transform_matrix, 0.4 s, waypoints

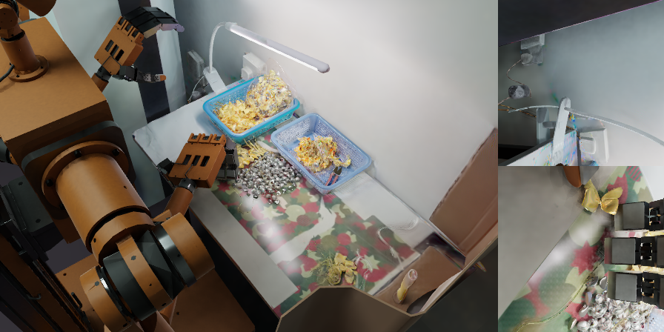R 318 43 14, 2 -8 -100, -97 25 -4, 40, tips -130 -53 132, -145 -103 127, -115 -126 127, -93 -152 115. L 406 434 164, 57 2 -82, 54 75 39, 121, tips -132 38 143, -217 178 106, -192 209 104, -161 233 94. Camera -44 -709 1049, 37 53 -76, 82 -58 0
right matrix: -0.250 -0.968 0.024 0.318 -0.966 0.248 -0.077 0.043 0.068 -0.042 -0.997 0.014; gripper: 0.040; thumb: -0.130 -0.053 0.132; index: -0.145 -0.103 0.127; middle: -0.115 -0.126 0.127; ring: -0.093 -0.152 0.115
left matrix: -0.619 0.537 0.573 0.406 0.666 0.745 0.021 0.434 -0.416 0.395 -0.819 0.164; gripper: 0.121; thumb: -0.132 0.038 0.143; index: -0.217 0.178 0.106; middle: -0.192 0.209 0.104; ring: -0.161 0.233 0.094

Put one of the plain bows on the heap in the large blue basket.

right matrix: -0.251 -0.968 0.027 0.319 -0.965 0.248 -0.080 0.043 0.071 -0.046 -0.996 0.013; gripper: 0.037; thumb: -0.131 -0.054 0.131; index: -0.146 -0.103 0.126; middle: -0.113 -0.124 0.127; ring: -0.091 -0.150 0.114
left matrix: -0.619 0.536 0.574 0.407 0.666 0.746 0.020 0.436 -0.418 0.395 -0.818 0.163; thumb: -0.131 0.038 0.143; middle: -0.191 0.209 0.105; ring: -0.160 0.232 0.094
